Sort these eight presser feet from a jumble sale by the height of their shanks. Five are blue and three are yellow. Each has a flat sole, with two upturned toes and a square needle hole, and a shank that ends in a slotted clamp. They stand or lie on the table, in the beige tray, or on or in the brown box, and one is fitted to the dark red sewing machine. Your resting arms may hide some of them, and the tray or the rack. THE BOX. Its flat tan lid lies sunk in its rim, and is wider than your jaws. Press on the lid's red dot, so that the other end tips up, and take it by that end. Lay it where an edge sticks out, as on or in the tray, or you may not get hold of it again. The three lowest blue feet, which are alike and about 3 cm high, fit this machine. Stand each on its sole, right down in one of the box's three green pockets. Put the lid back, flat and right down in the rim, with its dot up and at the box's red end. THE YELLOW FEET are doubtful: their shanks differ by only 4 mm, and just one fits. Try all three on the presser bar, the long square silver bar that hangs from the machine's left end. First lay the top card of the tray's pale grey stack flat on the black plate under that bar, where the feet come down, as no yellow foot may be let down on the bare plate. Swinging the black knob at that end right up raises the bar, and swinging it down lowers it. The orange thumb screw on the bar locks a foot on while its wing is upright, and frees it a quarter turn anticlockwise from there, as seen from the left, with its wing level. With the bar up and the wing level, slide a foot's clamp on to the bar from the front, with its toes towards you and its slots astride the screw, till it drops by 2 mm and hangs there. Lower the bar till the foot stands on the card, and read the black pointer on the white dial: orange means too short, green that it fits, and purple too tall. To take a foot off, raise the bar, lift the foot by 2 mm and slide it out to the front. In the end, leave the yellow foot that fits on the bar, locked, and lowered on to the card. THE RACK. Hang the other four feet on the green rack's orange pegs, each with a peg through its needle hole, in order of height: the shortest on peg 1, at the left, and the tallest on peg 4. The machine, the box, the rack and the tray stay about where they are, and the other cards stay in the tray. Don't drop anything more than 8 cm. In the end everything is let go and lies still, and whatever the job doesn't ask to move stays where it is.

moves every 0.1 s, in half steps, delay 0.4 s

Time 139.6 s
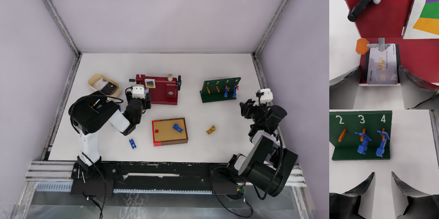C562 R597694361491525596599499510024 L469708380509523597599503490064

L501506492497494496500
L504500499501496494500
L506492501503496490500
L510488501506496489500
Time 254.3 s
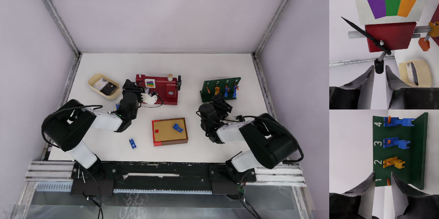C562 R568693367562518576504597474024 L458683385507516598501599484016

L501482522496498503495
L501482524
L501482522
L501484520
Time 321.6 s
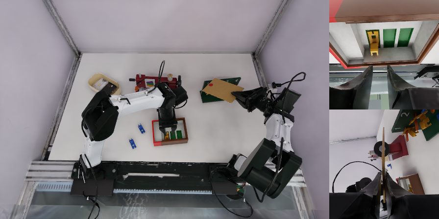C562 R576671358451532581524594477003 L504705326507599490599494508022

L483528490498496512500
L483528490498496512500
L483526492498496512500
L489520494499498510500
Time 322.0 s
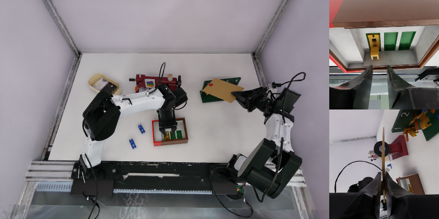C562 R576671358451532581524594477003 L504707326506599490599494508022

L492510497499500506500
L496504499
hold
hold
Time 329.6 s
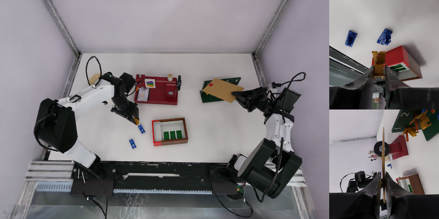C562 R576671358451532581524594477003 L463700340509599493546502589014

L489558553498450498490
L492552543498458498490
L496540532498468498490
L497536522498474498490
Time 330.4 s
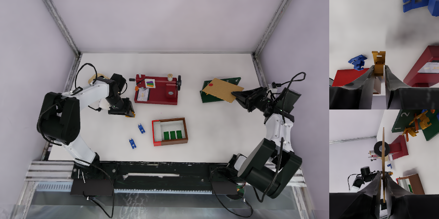C562 R576671358451532581524594477003 L457711354512599500504500600014

L500532500498492498490
L501534496496494499490
L501532494496494499490
L501526496496494499490
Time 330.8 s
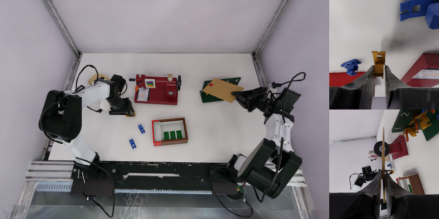C562 R576671358451532581524594477003 L457714356512599501499499600014

L501520494496496499490
L501516494
L501516494496496499490
L501516492496496499490
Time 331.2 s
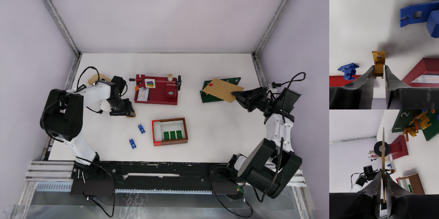C562 R576671358451532581524594477003 L457717356512599501498499600014

L501516492496496499490
L501514492496496499490
L501508494
hold
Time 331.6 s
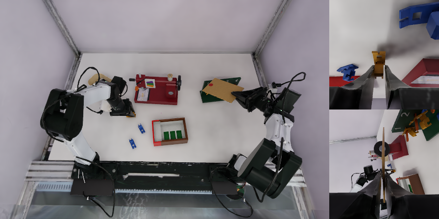C562 R576671358451532581524594477003 L457717357512599501497499600014

hold
hold
hold
hold
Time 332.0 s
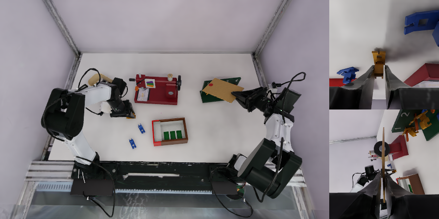C562 R576671358451532581524594477003 L457719356512599500496501600014

L500500498500500500514
L500500498498500500510
L500500498498500500509
hold
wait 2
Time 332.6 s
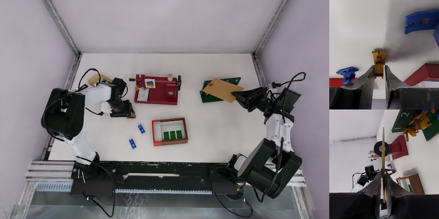C562 R576671358451532581524594477003 L457719355512599500495501600025

L497484504
L493470505
L489456505502502500500
L487440508
L487434508506502499500
L487432508506504499500
L489448505506504499500
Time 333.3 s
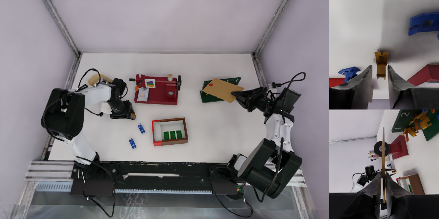C562 R576671358451532581524594477003 L456718355512599498495503600024

L492464503
L496474501
L497478504
L497478506504504499500
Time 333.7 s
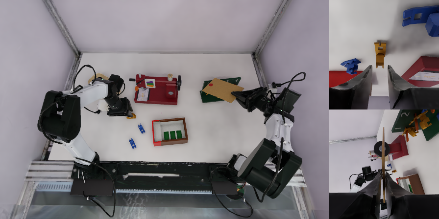C562 R576671358451532581524594477003 L455712356513599499494502600024

L497478508506504499500
L499478508506504499500
L501484508
L501492504
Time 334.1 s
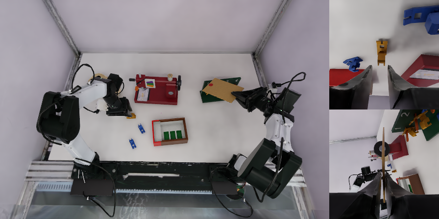C562 R576671358451532581524594477003 L454711355512599498494503600024

hold
hold
hold
hold
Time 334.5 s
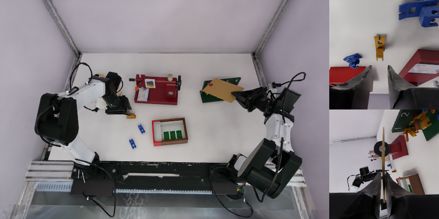C562 R576671358451532581524594477003 L454708356513599501496500600024

hold
L507498495501510504500
L516494488505522509500
L523488481506536513500
L528486475510546517500
L526484475511550520505
L520486474513550522505
L515488476513552522506
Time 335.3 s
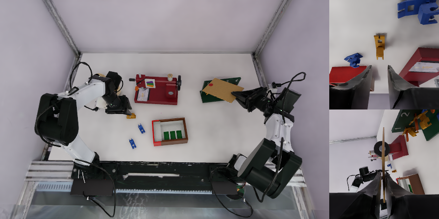C562 R576671358451532581524594477003 L455708355512599500502499600024

L513492478515552522500
L513494480515552524500
L513496482515552524500
L513500482515552524500
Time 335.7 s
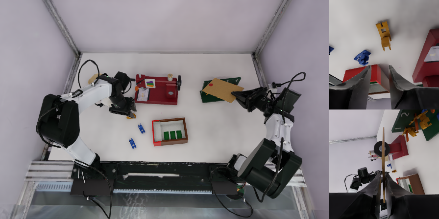C562 R576671358451532581524594477003 L460706351505600503527496596029

L512502484517552522500
L510506485517552522500
L510510487517550522500
L503510492514536518500
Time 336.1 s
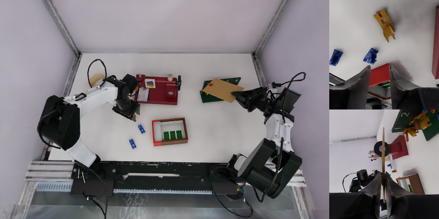C562 R576671358451532581524594477003 L464706347497600508551495586030

L501514494514532516500
L499518496514530516500
L501520492514532516500
L501520492512526516500
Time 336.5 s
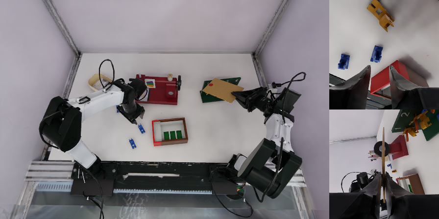C562 R576671358451532581524594477003 L467706343492599514570496571030

L501518494512524514500
L499520496512524514500
L499522494510524513500
L496520497509518511500
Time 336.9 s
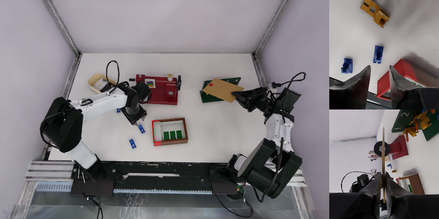C562 R576671358451532581524594477003 L468707342489598518579497561030

L496516501507512509500
L492514503507506507500
L492514501505504507500
L492514501505504507500
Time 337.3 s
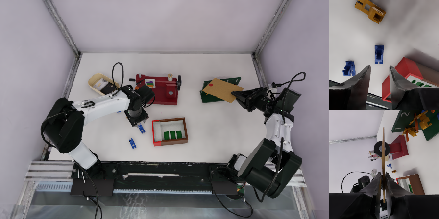C562 R576671358451532581524594477003 L469708341488597522585499552030

L492514499505502507500
L494512499505502507500
L498508500
L500504502
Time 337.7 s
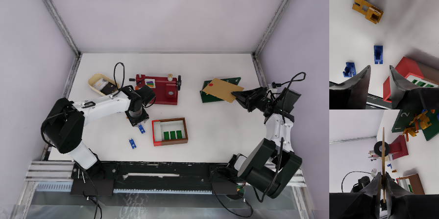C562 R576671358451532581524594477003 L469708341488596523586499551030

hold
hold
hold
hold
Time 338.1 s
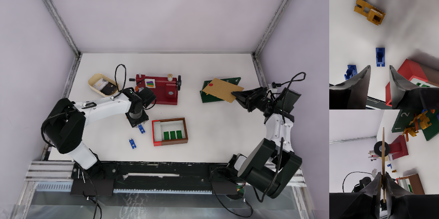C562 R576671358451532581524594477003 L468709341486596526587500549030

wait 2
L498514500498498498500
L498524502
L497530504
L501528504
L503524506
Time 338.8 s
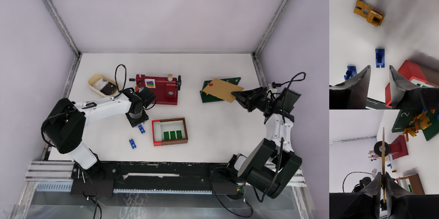C562 R576671358451532581524594477003 L468710341485595526587500549030

L503520506
L505520507
L503520506
L501520504
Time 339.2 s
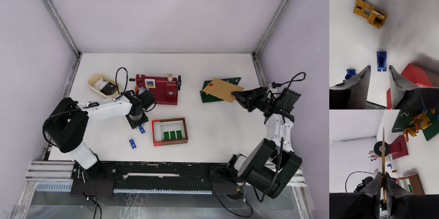C562 R576671358451532581524594477003 L467714341485595526587500549030

L501514504
L501508504
L501504504
L500504502
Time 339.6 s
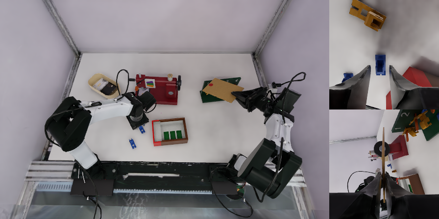C562 R576671358451532581524594477003 L468717341485595526587500549030

L500504502
hold
hold
hold
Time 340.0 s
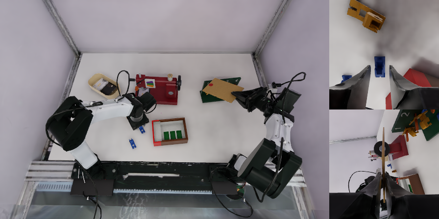C562 R576671358451532581524594477003 L468717341486595527587499549030

hold
hold
L500498500500500498470
L500498500500500498470
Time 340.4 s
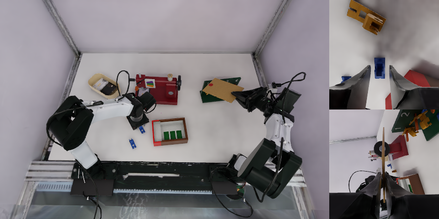C562 R576671358451532581524594477003 L468718342486596526587499550030

L500480500500500498480
L500462500502500498487
L500444500502500500487
L502428502502500498487
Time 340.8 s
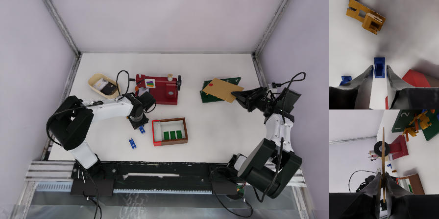C562 R576671358451532581524594477003 L468718342486596525587499550014

L507434507
L505450507
L502468502
L502474502
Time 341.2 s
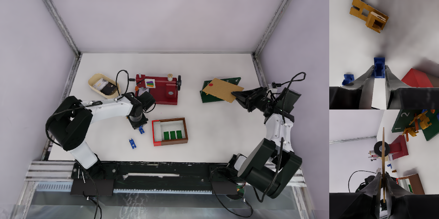C562 R576671358451532581524594477003 L467715341485596524587501550014

L503474504
L505474507
L507476507504500497490
L505480507
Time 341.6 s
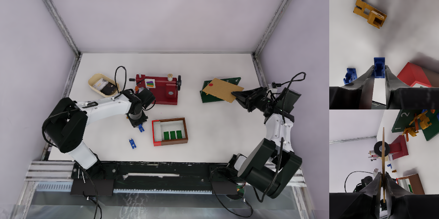C562 R576671358451532581524594477003 L467712341485596524587501550014

L503490504
hold
hold
hold
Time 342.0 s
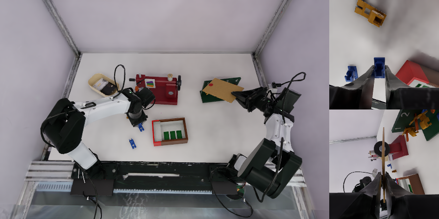C562 R576671358451532581524594477003 L468709342487596525587499550014

hold
L515484492500508500490
L531464482500516500490
L556452477500526500490
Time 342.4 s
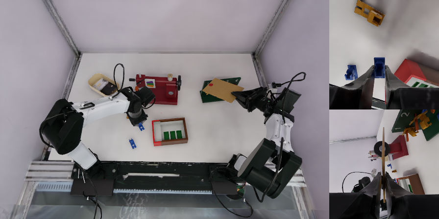C562 R576671358451532581524594477003 L468709342487596526587499550014

L572448471500530502490
L575456468499532504490
L574476472497528508490
L574498474494526511490
L576506478494524511490
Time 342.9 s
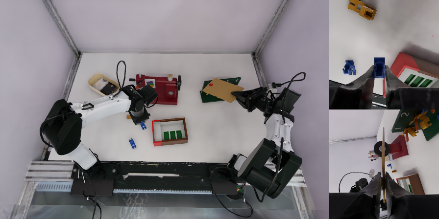C562 R576671358451532581524594477003 L475701341491595529591496542014

L579512482495522509490
L583514485497522508490
L584518487497520508490
L584526487497520508490
